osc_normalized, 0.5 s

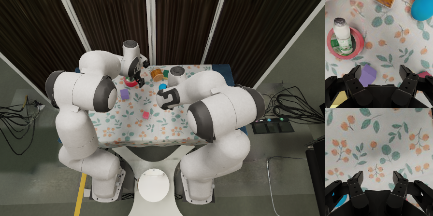R 403 -110 107, 1 0 -100, -96 29 -1, 61. L 538 131 129, -1 4 -100, -64 -77 -2, 77. Camera -164 -49 1144, 46 1 -89, 2 -100 1

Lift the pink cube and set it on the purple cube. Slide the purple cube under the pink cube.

[-0.104, 0.418, -0.034, 0.000, 0.000, 0.000, -0.44, -0.031, 0.146, -0.014, -0.004, 0.004, 0.364, -0.80]
